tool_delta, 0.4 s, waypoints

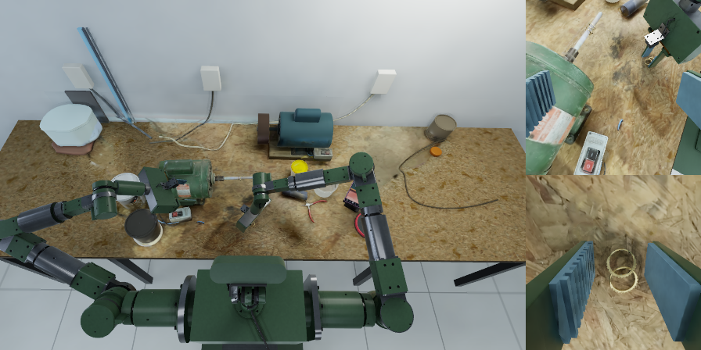R -32 1145 479, -16 98 13, 62 0 78, 34. L -248 911 487, 63 70 33, 46 0 -89, 86. Camera 1169, 2 85 52, 100 -2 0

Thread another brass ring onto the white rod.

R502501502500504497498 L500500500
